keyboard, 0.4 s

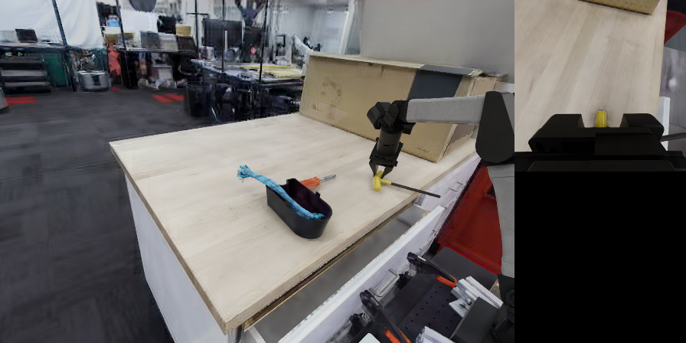R 439 379 730, 33 84 44, 81 -2 -58, 18. Camera 393, 4 48 88, 100 -8 0

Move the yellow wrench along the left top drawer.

> r1 s1 z15
